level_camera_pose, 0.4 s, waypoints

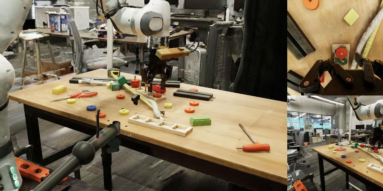R 53 392 1317, 0 100 0, -82 0 -57, 56. Camera 437, 0 30 95, 100 0 0
R513598579500600500418500443056

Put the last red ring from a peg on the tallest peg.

R514602580500600500418500443055
